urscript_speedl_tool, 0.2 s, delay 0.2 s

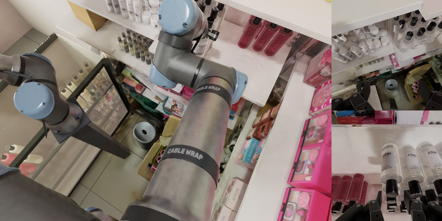R 128 468 487, 34 72 60, -87 0 50, 44. L -211 343 537, 35 89 29, 65 -1 -76, 88. Camera 645, 0 93 37, 100 0 0

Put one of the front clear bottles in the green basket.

speedl(in_tool([-0.003, -0.001, 0.056, 0.00, 0.00, 0.00]), a=5) # right
rq_move(126) # right
speedl(in_tool([0.000, 0.000, 0.000, 0.00, 0.00, 0.00]), a=5) # left
rq_move(0) # left
